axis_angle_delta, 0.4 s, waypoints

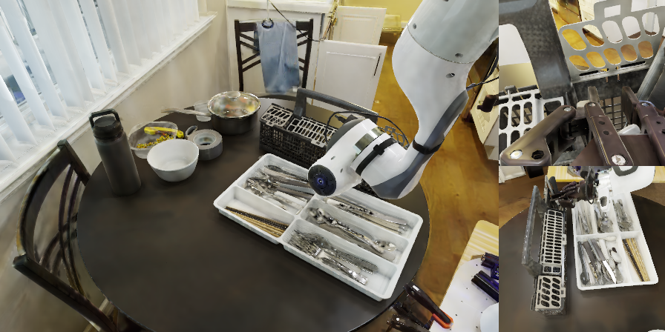R 428 -254 145, -1 -94 -35, -98 7 -17, 28. Camera 201 548 742, 51 -57 -64, -76 -65 -1

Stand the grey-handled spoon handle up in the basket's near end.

position: 0.1 0.9 0.4; rotation: -0.12 0.53 0.84 0.2; gripper: 2.8
